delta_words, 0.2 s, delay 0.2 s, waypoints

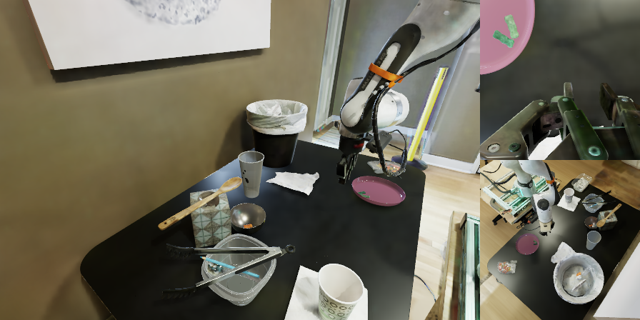R 360 459 704, 0 100 -2, -68 -1 -74, 33. Camera 567, -1 47 88, 100 3 0

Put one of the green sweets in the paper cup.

R right 53 down 18 away 14 tipaway 1 ccw 7
